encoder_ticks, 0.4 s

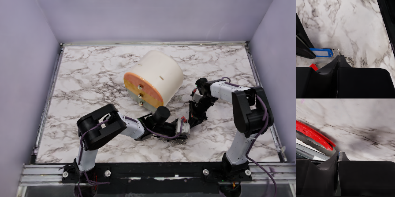R joints 13 106 59 -51 -28 18, 216 -160 26, -22 43 -87, -16 -90 -41, 3. L joints -60 112 46 39 35 18, 155 -134 43, -12 -92 -36, -99 15 -4, 3. Camera -164 38 965, 49 0 -87, -1 -100 0
2196,3249,2723,1473,1732,2250,3,1365,3317,2575,2495,2446,2249,3

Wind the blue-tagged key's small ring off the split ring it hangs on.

2163,3254,2695,1506,1656,2196,0,1369,3323,2565,2537,2455,2238,0
